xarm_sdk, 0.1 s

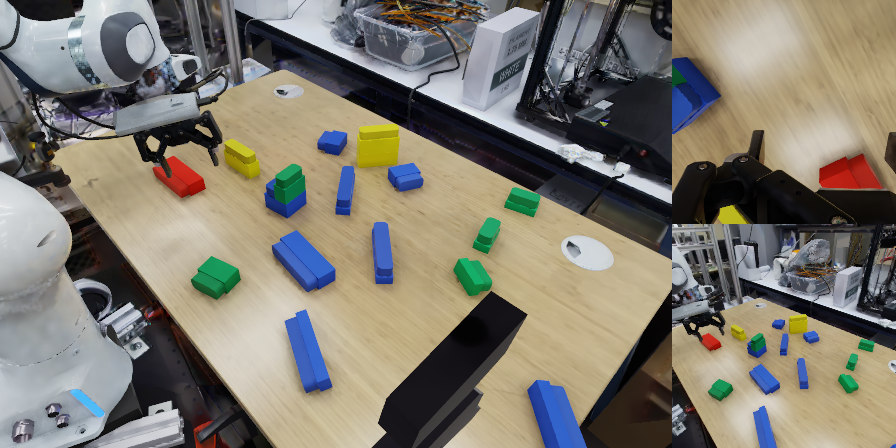R 286 263 117, 13 -9 -99, -92 36 -16, 87. Camera 138 -487 624, 40 62 -68, 84 -54 0
arm.set_servo_cartesian([285.9, 263.1, 117.0, -171.0, -2.2, -111.5])
arm.set_gripper_position(844)

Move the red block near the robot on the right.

arm.set_servo_cartesian([283.3, 303.5, 105.8, -169.8, -1.6, -101.1])
